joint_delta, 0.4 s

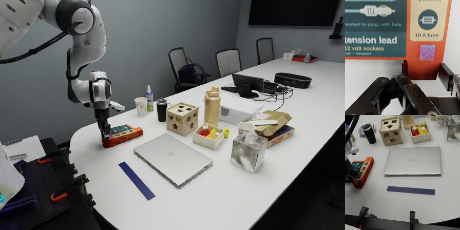R joints 1 50 27 -118 -49 147 -111, 425 275 56, -9 -10 -99, -5 -99 10, 48. Camera 123 -661 629, 57 69 -44, 77 -64 -2

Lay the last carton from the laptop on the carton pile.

R499499500498499504505490
